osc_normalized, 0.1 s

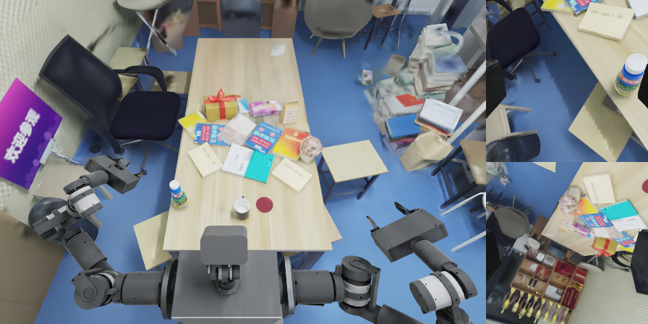R 188 -485 513, 79 2 -62, -32 87 -38, 86. L 429 394 417, 68 -11 -72, -47 -83 -32, 86. Camera -157 -41 1295, 57 -1 -82, -1 -100 0

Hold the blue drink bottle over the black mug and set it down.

[0.000, 0.000, 0.000, 0.000, 0.000, 0.000, -1.00, 0.001, -0.021, -0.122, -0.015, 0.077, -0.151, -1.00]
